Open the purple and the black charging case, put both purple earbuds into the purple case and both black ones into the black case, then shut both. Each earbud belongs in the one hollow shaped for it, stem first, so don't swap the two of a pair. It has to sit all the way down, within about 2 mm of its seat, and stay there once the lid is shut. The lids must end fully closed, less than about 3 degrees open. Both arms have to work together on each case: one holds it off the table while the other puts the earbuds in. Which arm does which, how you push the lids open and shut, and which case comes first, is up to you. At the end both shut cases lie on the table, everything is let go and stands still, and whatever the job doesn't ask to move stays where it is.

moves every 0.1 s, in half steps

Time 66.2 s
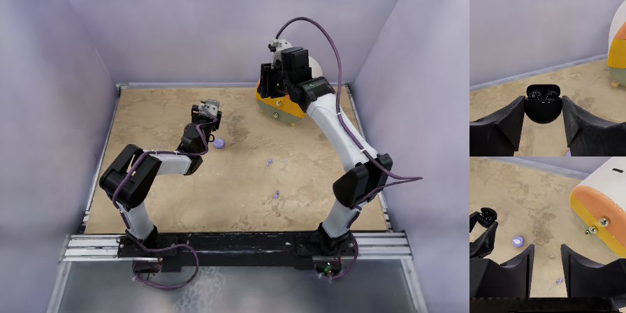C561 R524660407463553576593516534037 L477687409517492598597517485049

R502580490477498487500 L406648483443504489490
R502572490480500488500 L409650468439500486490
R500572491480500488500 L411654458435498484490
R500572491480500488500 L434642460436498486490
R501568493481500489500 L455628465437496487490
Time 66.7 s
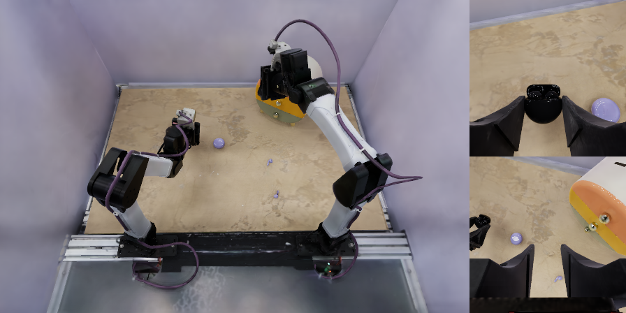C561 R524662406463555575593515534037 L456715404516530594598506482049

R499566494481500489500 L484598477449498493490
R499566494481500489500 L497578486458500497490
R499566494483500489500 L500556496468498499490
R499564494483500489500 L496546502473496500490
R497560495484500490500 L492546497474494502490
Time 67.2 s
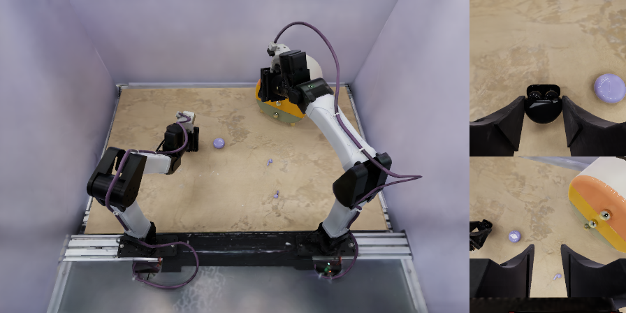C561 R525665406465558573593514534037 L456725400518548586598500479049

R496550497487498493500 L489546492472494503490
R496530497491498496500 L488542490474494502490
R499508498 L488538490475494504490
R497492499 L488534490477494503490
R496486502 L491530491477494503490
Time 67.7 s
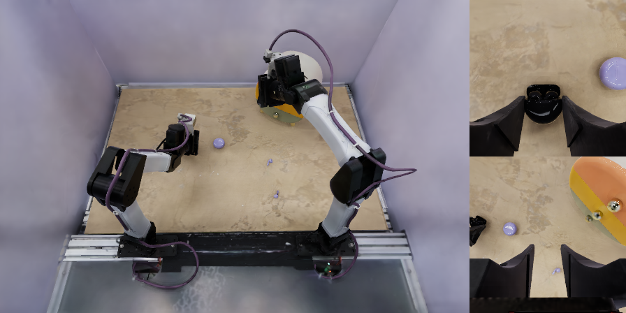C561 R524672405467564569593513533037 L455730396517559579598500479049

R496486502 L490526494479494502490
R496486502 L490524494479494504490
R499486503 L490526494481494503490
R499486503 L489528492481494503490
R499486503 L489528492483494502490
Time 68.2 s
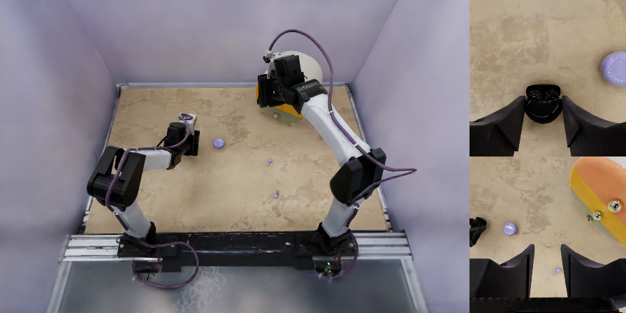C561 R524672405467564569593513533037 L455731395516564576598499480049

R499486503 L490528494486494503490
R499488503 L491522500489494501490
R501492502 L492516506492494502490
R500496500 L493514508494494501490
L493514508494494501490
